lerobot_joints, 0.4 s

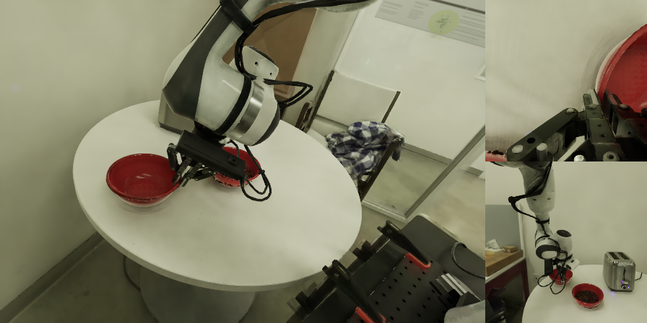R joints 5 45 15 -119 45 179 5, 572 191 55, 20 29 -94, 54 77 35, 9. Camera 174 413 455, 57 -60 -56, -59 -78 23
{"j1.pos": 4.7, "j2.pos": 45.2, "j3.pos": 15.4, "j4.pos": -119.2, "j5.pos": 44.9, "j6.pos": 178.8, "j7.pos": 4.9, "grip.pos": 10}

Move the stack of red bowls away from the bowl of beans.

{"j1.pos": 5.7, "j2.pos": 44.7, "j3.pos": 14.5, "j4.pos": -119.5, "j5.pos": 44.8, "j6.pos": 178.3, "j7.pos": 5.6, "grip.pos": 28}
